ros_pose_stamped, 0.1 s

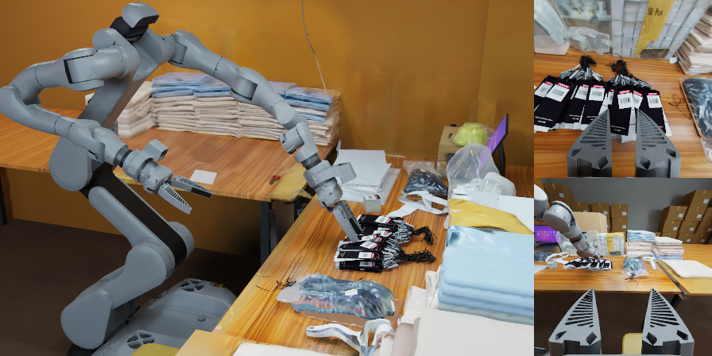R 326 -266 184, 91 -1 -41, 0 -100 3, 119. L 734 -56 58, 58 -6 -81, 2 -100 9, 59. Camera 1060 -1733 850, -32 88 -34, 94 34 0
right_pose: {position: {x: 0.3257, y: -0.2661, z: 0.1839}, orientation: {x: 0.841, y: 0.008, z: 0.541, w: 0.012}}
right_gripper: {position: 0.1191}
left_pose: {position: {x: 0.7344, y: -0.0556, z: 0.0576}, orientation: {x: 0.952, y: 0.023, z: 0.302, w: 0.039}}
left_gripper: {position: 0.0588}

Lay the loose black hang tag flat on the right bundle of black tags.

left_pose: {position: {x: 0.7352, y: -0.0550, z: 0.0583}, orientation: {x: 0.952, y: 0.022, z: 0.303, w: 0.037}}
left_gripper: {position: 0.0568}
